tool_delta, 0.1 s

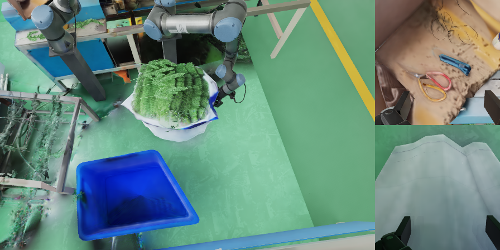R 198 1440 756, -55 83 -10, 18 -1 -98, 88. L -889 686 1317, -7 89 45, 98 -2 19, 87. Camera 1014, 2 93 37, 100 -2 0

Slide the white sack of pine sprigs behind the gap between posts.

R491498506501498500500
